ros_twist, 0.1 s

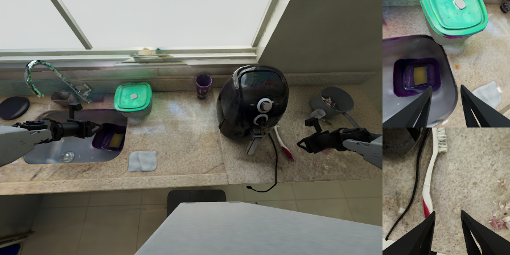R 372 -478 87, 27 7 -96, 35 -94 3, 43. L 447 487 124, 46 -38 -80, -29 -92 27, 47. Base. Head 0 65. Camera 164 61 736, 41 -2 -91, -1 -100 1

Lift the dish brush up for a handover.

right_twist: {linear: {x: -0.101, y: 0.099, z: -0.033}, angular: {x: 0.10, y: 0.09, z: 0.16}}
right_gripper: {position: 0.044}
left_twist: {linear: {x: 0.000, y: 0.000, z: 0.000}, angular: {x: 0.00, y: 0.00, z: 0.00}}
left_gripper: {position: 0.047}
cmd_vel: {linear: {x: 0.000, y: 0.000}, angular: {z: 0.00}}
head: {pan: 0.00, tilt: 0.00}
